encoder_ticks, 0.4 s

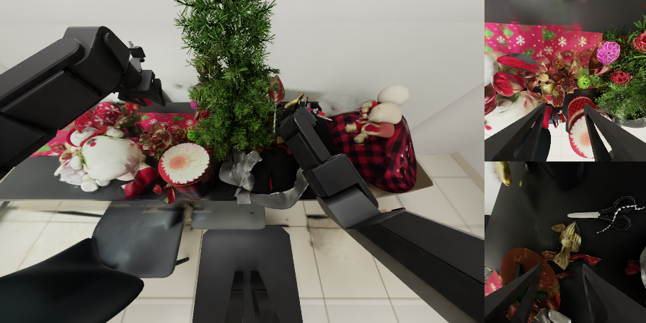R joints -31 8 29 -84 -32 -81 66, 624 -182 91, 43 -5 -90, -73 -60 -32, 63. L joints 62 -51 -59 100 64 42 -89, 600 309 274, 27 0 -96, 0 -100 0, 60. Torso joints 49. Base. Camera 220 22 559, 49 0 -87, 0 -100 0
1697,2143,2383,1092,1689,1132,2794,63,2750,1464,1377,3191,2776,2526,1031,60,49,0,0,2048

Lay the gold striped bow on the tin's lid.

1716,2068,2294,1103,1769,1122,2790,65,2750,1464,1377,3191,2776,2526,1031,60,49,0,0,2048
